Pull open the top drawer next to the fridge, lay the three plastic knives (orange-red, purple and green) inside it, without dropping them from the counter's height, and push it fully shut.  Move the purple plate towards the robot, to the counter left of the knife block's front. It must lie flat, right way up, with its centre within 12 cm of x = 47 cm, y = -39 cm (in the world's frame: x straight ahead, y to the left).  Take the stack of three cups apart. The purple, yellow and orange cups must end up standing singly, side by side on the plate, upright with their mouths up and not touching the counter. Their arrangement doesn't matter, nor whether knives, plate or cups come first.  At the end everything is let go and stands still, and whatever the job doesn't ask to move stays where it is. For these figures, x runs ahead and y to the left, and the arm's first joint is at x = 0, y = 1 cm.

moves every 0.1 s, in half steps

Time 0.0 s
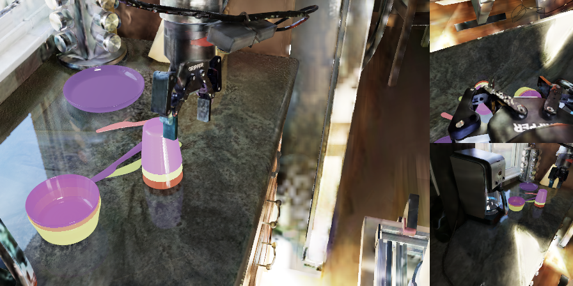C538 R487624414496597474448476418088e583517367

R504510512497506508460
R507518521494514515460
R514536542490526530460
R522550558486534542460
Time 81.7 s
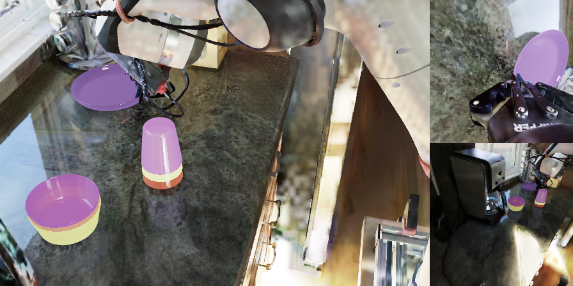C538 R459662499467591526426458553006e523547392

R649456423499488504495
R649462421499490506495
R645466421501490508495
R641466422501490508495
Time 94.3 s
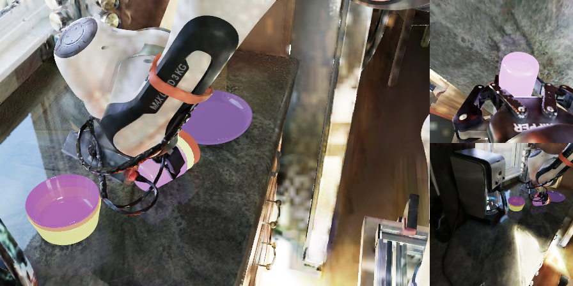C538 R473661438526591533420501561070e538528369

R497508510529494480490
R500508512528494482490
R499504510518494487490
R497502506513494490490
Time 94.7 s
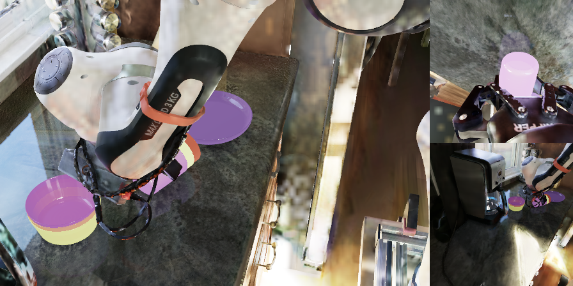C538 R474662439533585542421500561070e533531365

R497502505507494495490
R497500505506492497490
R498500502504492497490
R498500500504492497490
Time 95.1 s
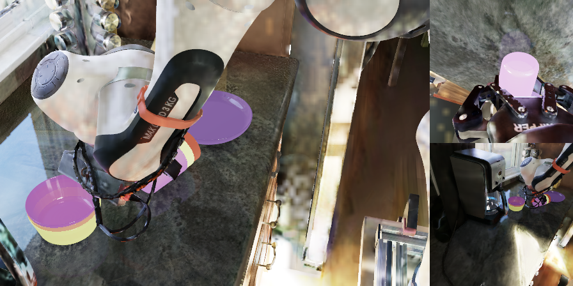C538 R474662440534583544420500561070e532531365

R498500498502494500490
R497500496
R497502496
R497502496
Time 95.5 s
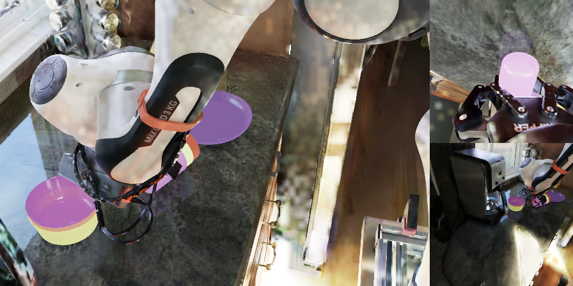C538 R473662440534582546419501559070e532532364

R499502496
R499502496
hold
hold
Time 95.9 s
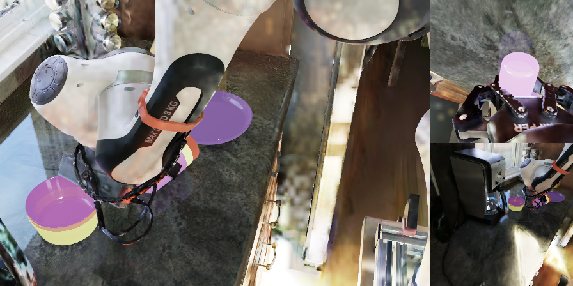C538 R473662440533582546419500559070e532532364

hold
hold
R501500496498500500519
R501500496498500500519
R501500496498500500519
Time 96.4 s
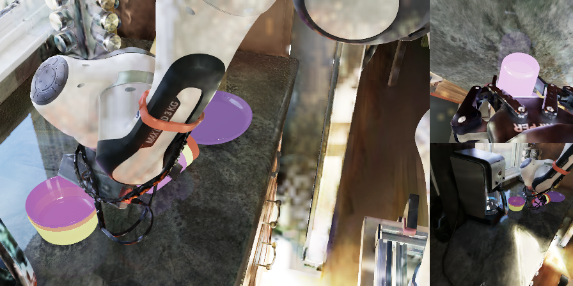C538 R473662440533583546419500559082e532532364

R502498498498500500512
R500496498
R498494498
R498494498
R498494498
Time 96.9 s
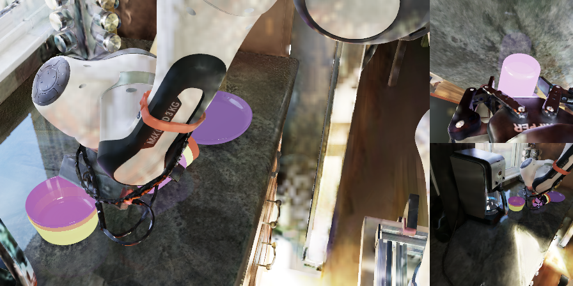C538 R473663439533583545419500558088e532532364

R500496500
hold
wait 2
R502500500492500503500
R502500498483500510500
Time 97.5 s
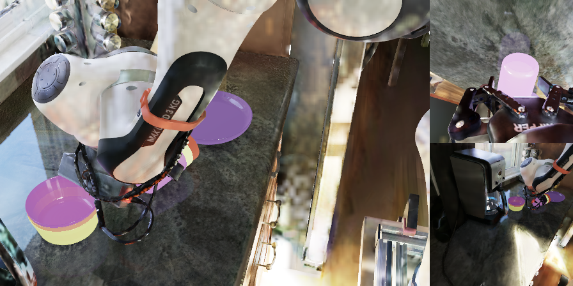C538 R473662439532584545419500559088e533531365

R499502496469500521500
R499502494456500530500
R499500494449498537500
R499498494447498540500
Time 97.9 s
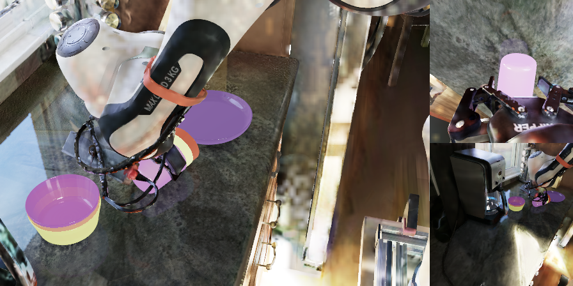C538 R472663439521594526420502559088e538528370

R499496492447498542500
R498498488449498541500
R496500488451498539500
R497504490453498539500
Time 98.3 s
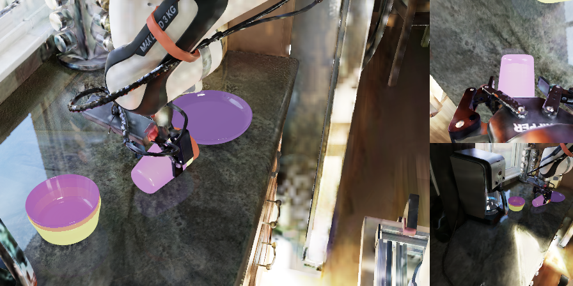C538 R472662438501600499419502559088e544526376

R495506493455498539500
R499508492453498537500
R499506492454498533500
R495504495456498530500
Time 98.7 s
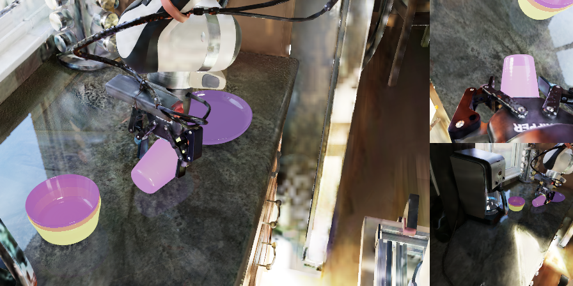C538 R473661436482595475419500559088e546526381

R490506501465500525500
R489512506472500518500
R489518506483500510500
R489522506490500503500
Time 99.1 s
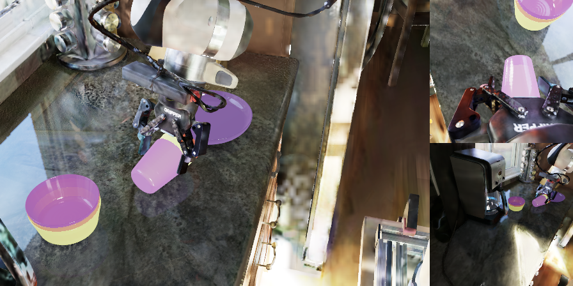C538 R472660435473589463419499558088e547527384

R489522506
R489522506
R491520509
R493520511
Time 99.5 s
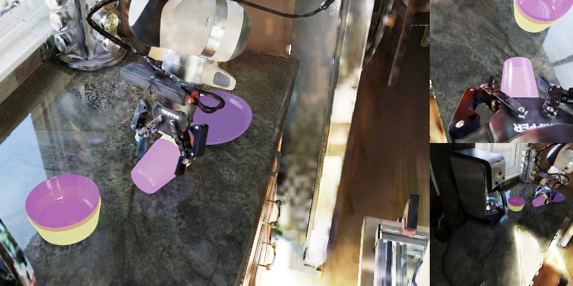C538 R471660435472588462418499558088e546527385

R497520510
R499516508
R501508506
hold
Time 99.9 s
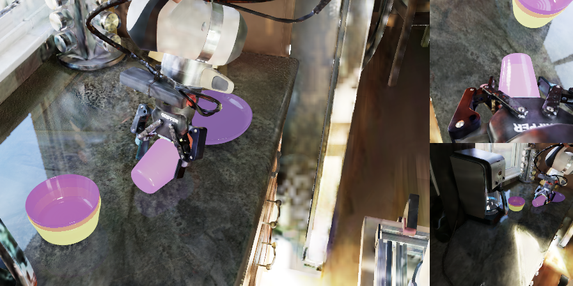C538 R471663436473588462419501558088e543529386

R500494500
R500494498
R502494498
R504496497
R504496497
R504496497
R503496495
R501496496
R501496496
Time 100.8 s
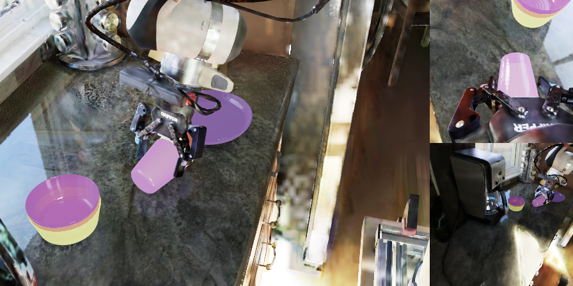C538 R471663437473588462419501558088e543529386

R501496496
R503498495
R503500495
R503502495
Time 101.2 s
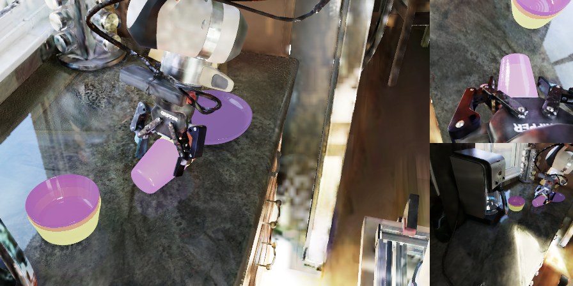C538 R471662436473588461419500558088e544529386

R504502497
hold
hold
hold
hold
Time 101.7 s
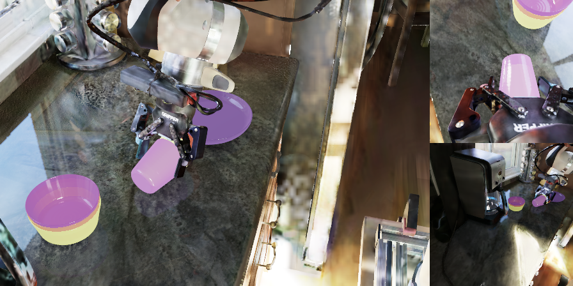C538 R471662436473588461419501558088e544529386

R498500502502500500460
R498500502502500500460
R498500502502500500460
R500502502502500500460
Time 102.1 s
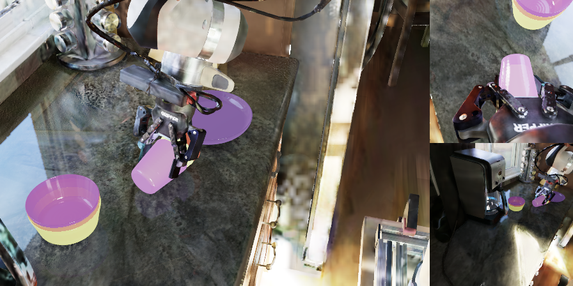C538 R471662436473588461419500558070e544529386

R500504502500500500460
R500502502500500500460
R499502504502500500460
R499502504
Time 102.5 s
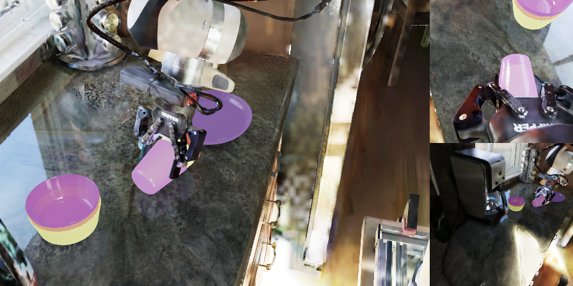C538 R471662436473588461419500558070e544528386

R499502504
hold
hold
R500482502509500493490
R503464504516500488490
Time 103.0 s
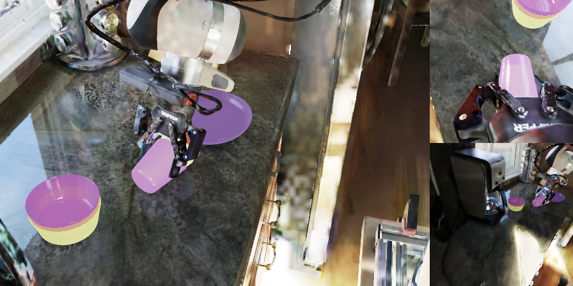C538 R471662437474589464419500558070e545528385

R506438511533500475490
R510416517544502468490
R517418534553504462490
R523432551555504462490
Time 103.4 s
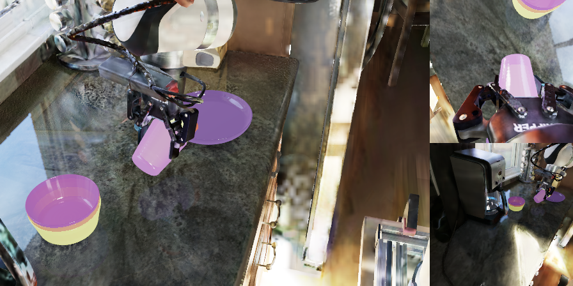C538 R472653442490598485417500556070e549524380

R532456572557506460490
R539478590557506460490
R538488600559506458490
R533490606559506458490
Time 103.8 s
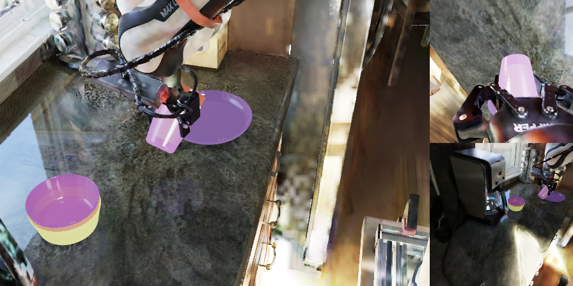C538 R478648453510598514418500557070e550523377

R526490612561506457490
R524490616562506455490
R525488620562506453490
R525484622564506453490
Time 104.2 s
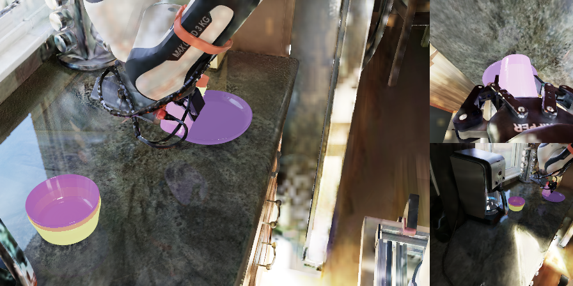C538 R482647466528587541418499557070e543527377

R525482620564506453490
R522482618564506453490
R515504597551504463490
R507524578540504470490
